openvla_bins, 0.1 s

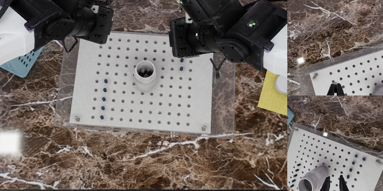R 67 -114 790, -36 -11 93, 93 -16 34, 13. L -90 -149 829, 24 -14 96, 93 30 -19, 5. Camera 875, -1 -27 -96

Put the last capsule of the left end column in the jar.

130 129 139 124 134 128 34 138 136 123 121 139 127 3
